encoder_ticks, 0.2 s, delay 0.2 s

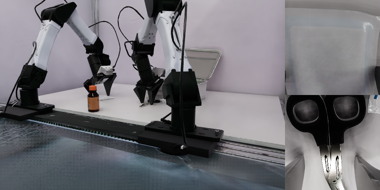R joints 43 121 83 -38 20 53, 332 -36 17, 40 -9 -91, -20 -98 0, 46. L joints -5 117 75 -56 29 104, 338 227 17, -15 -48 -87, -95 30 0, 85. Camera -570 -490 237, 87 46 -19, 47 -88 0
2539,3424,2992,1614,2274,2647,46,1993,3376,2905,1405,2379,3236,85

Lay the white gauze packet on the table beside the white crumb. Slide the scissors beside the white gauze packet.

2539,3430,2995,1610,2278,2647,2,1992,3380,2898,1411,2373,3236,46
